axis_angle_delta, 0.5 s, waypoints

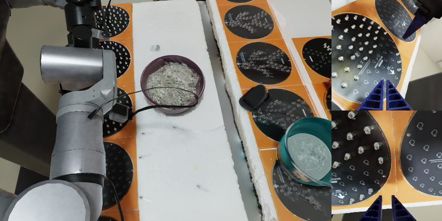R 170 -68 44, -21 -2 -98, -5 -100 4, 14. L 169 90 60, 9 -89 -44, -67 -38 64, 6. Camera 381 -323 643, 3 45 -89, 100 -7 0

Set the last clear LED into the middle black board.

right position: 9.6 -14.2 0.9; rotation: -0.22 -0.95 -0.21 34.7; gripper: 1.4
left position: 0.0 0.0 0.0; rotation: 0.85 -0.49 -0.18 0.1; gripper: 0.6
